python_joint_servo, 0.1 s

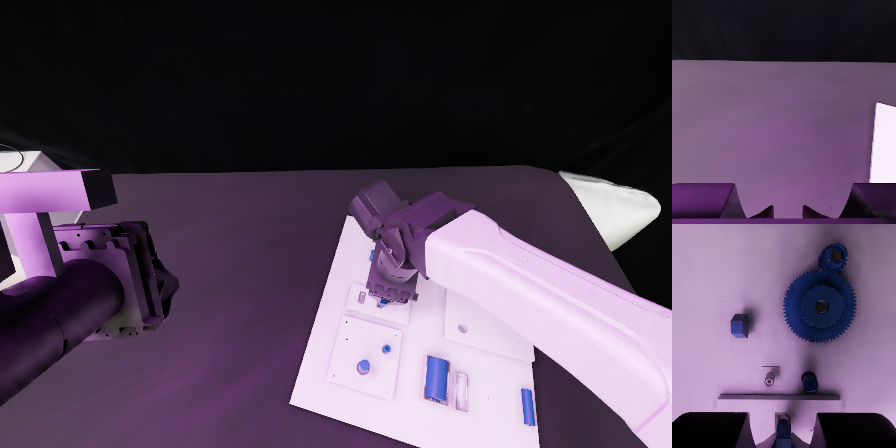R joints 29 123 99 -57 8 46, 365 -44 43, 20 -5 -98, -32 -95 -1, 10. L joints -1 72 72 -42 -1 0, 335 248 232, 74 0 -67, 0 -100 0, 25. Camera 208 49 547, 54 -3 -84, -5 -100 0
right.servo_j([0.501, 2.151, 1.726, -0.997, 0.144, 0.811])
right.gripper.move(0.010)
left.servo_j([-0.012, 1.250, 1.254, -0.733, -0.014, -0.006])
left.gripper.move(0.025)

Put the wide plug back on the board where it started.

right.servo_j([0.472, 2.065, 1.700, -0.990, 0.140, 0.779])
right.gripper.move(0.000)
